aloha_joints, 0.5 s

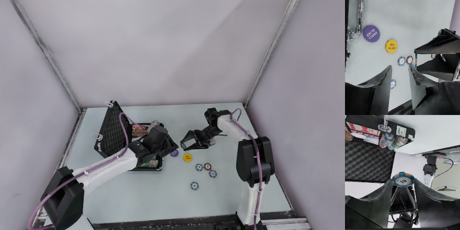R joints 10 116 93 -67 -45 78, 350 -100 150, -11 70 -71, -94 -31 -16, 39. L joints -45 99 73 -16 -7 -63, 337 -41 159, 62 -44 -65, 14 -76 64, 29. Camera -79 -14 869, 66 -3 -75, -5 -100 0
[-0.778, 1.732, 1.280, -0.273, -0.128, -1.098, 0.34, 0.171, 2.025, 1.623, -1.166, -0.782, 1.361, 0.46]

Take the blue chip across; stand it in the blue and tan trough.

[-0.793, 1.705, 1.279, -0.220, -0.116, -1.145, 0.34, 0.171, 2.025, 1.623, -1.166, -0.782, 1.361, 0.33]
